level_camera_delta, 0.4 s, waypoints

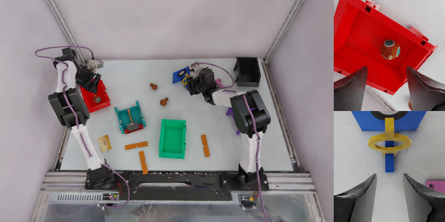R 113 900 675, -41 51 75, 88 -1 48, 39. L -421 857 636, 21 93 31, 82 0 -57, 56. Camera 968, -2 87 50, 100 3 0

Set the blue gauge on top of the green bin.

R491529518501500500501 L500500500500500500501
